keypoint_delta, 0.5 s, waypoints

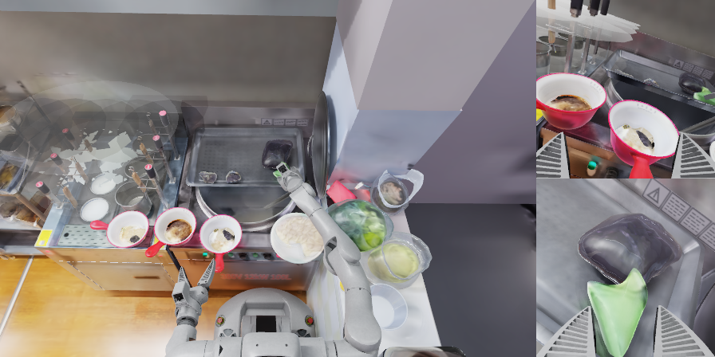R 114 1301 941, -8 67 73, 79 -41 46, 70. L -244 1226 443, -2 38 93, 95 -29 14, 119. Camera 1429, 2 82 57, 100 -2 0

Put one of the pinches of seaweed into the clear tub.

R559321434503513484466479517 L489502690501528493491488503
